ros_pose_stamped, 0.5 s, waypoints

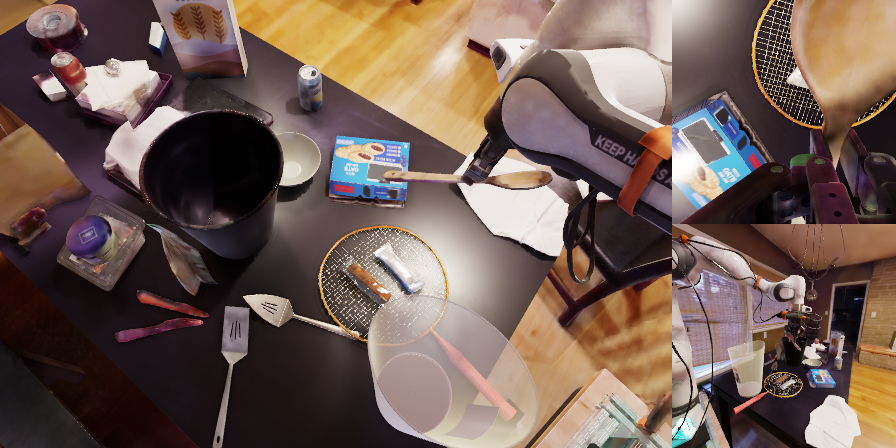R 528 -174 378, 11 12 -99, -28 96 9, 14. Camera 373 244 959, 35 -30 -89, -65 -76 0
pose: {position: {x: 0.5276, y: -0.1737, z: 0.3780}, orientation: {x: -0.138, y: 0.987, z: 0.052, w: 0.061}}
gripper: {position: 0.0137}

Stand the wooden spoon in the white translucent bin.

pose: {position: {x: 0.3822, y: -0.0334, z: 0.5023}, orientation: {x: -0.041, y: 0.999, z: -0.010, w: -0.022}}
gripper: {position: 0.0000}
